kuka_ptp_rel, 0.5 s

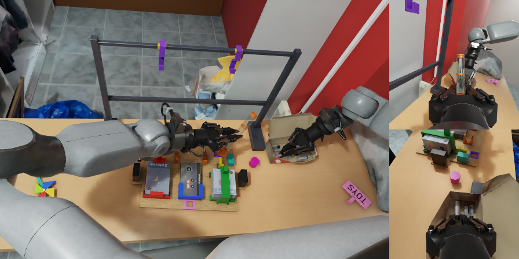R joints 8 21 -61 84 25 3 -68, 431 -279 12, -8 49 -87, 99 16 0, 14. L joints 153 45 -88 -101 -84 -13 19, 440 -74 164, 17 -95 -26, -95 -23 21, 21. Camera 15 232 873, 53 -20 -83, -16 -98 14

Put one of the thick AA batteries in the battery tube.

R: PTP_REL {A1 1.22, A2 -1.19, A3 0.59, A4 0.20, A5 0.36, A6 0.20, A7 -1.89}
R: GRIP(3.0)
L: GRIP(8.2)
